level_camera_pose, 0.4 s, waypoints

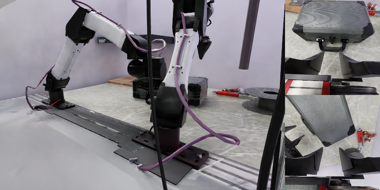R 231 51 850, -20 92 34, 84 -2 54, 60. L 50 177 775, 43 38 82, 89 -1 -46, 59. Camera 264, 0 26 97, 100 1 0
R558513462480592534584498554060 L512544444543538582589499454059

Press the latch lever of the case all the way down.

R558513462480592534584499554060 L512544444543538582589499454060
